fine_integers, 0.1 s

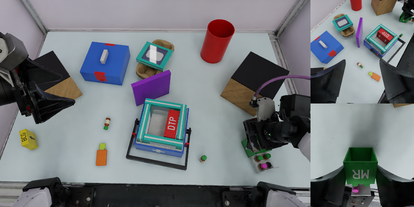R 187 -339 49, 30 7 -95, 26 -97 2, 60. L 224 219 336, 54 -76 -37, -82 -57 -1, 76. Camera 0 -2 707, 45 2 -89, 2 -100 -1
18738,-33875,4899,-30508,-4077,-4903,6002,22411,21947,33584,19909,-10389,13540,7578

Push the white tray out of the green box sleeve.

18749,-33669,4799,-30413,-4046,-4911,7784,22436,21951,33561,19907,-10392,13545,7618
